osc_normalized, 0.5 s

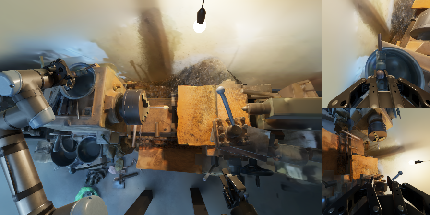R 383 -311 398, 77 18 -61, 64 -11 76, 43. L 869 325 408, 49 -2 -87, -83 -30 -47, 25. Camera 506 -167 1050, 24 11 -97, -7 -99 -13

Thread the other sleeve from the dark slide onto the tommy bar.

[0.000, 0.000, 0.000, 0.000, 0.000, 0.000, 0.01, -0.007, 0.001, -0.139, 0.003, -0.002, 0.001, 0.99]
